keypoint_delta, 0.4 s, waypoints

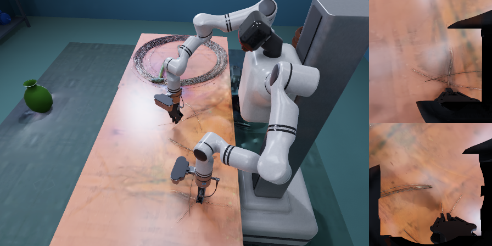R -45 895 894, 0 100 1, -78 0 63, 12. L 68 914 470, 0 100 0, 28 0 96, 1. Camera 930, 0 71 70, 100 0 0

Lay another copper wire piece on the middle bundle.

R502526498504500498497501504 L500500500498500496501500505
